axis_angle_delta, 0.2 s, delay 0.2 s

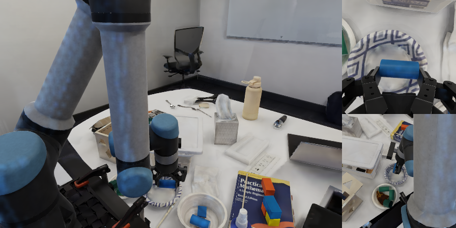R 384 -26 67, 16 17 -97, 64 -77 -3, 56. Camera -28 -458 641, 64 63 -44, 69 -72 -3

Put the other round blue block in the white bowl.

position: 0.0 -10.7 4.5; rotation: -0.26 0.29 -0.92 15.7; gripper: 4.6
